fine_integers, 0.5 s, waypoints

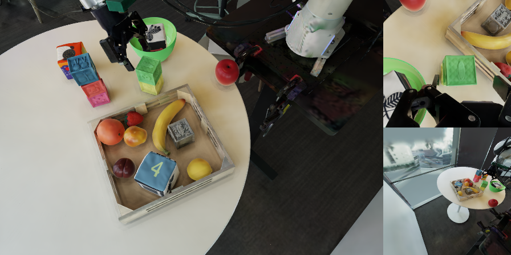R 538 -217 120, -11 48 -87, 89 44 13, 88. Camera 747 234 648, -30 -34 -89, -75 66 0
53781,-21659,12027,-14007,-23488,-5261,8820

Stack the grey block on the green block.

55733,-8627,13656,-8711,-28874,-2675,7326
